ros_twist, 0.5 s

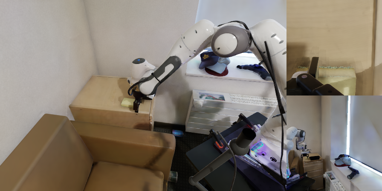R 590 363 16, 2 1 -100, -73 68 0, 89. Camera -91 704 776, 66 -37 -65, -48 -88 0

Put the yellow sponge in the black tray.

twist: {linear: {x: 0.071, y: 0.018, z: 0.103}, angular: {x: 0.00, y: 0.01, z: 0.00}}
gripper: {position: 0.089}
